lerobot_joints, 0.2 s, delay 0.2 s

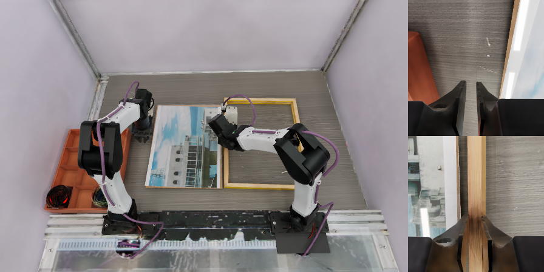R joints 43 108 62 -10 30 37, 351 -59 27, 69 -2 -72, -5 -100 -1, 15. L joints -7 107 72 -44 -11 -2, 343 296 36, 20 17 -97, -4 -98 -18, 14. Camera -172 15 954, 50 2 -87, -1 -100 -2
{"right_j1.pos": 43.3, "right_j2.pos": 108.3, "right_j3.pos": 62.2, "right_j4.pos": -9.7, "right_j5.pos": 30.2, "right_j6.pos": 37.0, "right_grip.pos": 17, "left_j1.pos": -7.3, "left_j2.pos": 107.3, "left_j3.pos": 71.7, "left_j4.pos": -43.9, "left_j5.pos": -11.4, "left_j6.pos": -2.5, "left_grip.pos": 16}

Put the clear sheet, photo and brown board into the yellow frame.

{"right_j1.pos": 43.1, "right_j2.pos": 109.0, "right_j3.pos": 61.2, "right_j4.pos": -11.2, "right_j5.pos": 29.6, "right_j6.pos": 38.0, "right_grip.pos": 0, "left_j1.pos": -2.9, "left_j2.pos": 93.5, "left_j3.pos": 59.4, "left_j4.pos": -27.0, "left_j5.pos": 4.2, "left_j6.pos": -4.3, "left_grip.pos": 55}
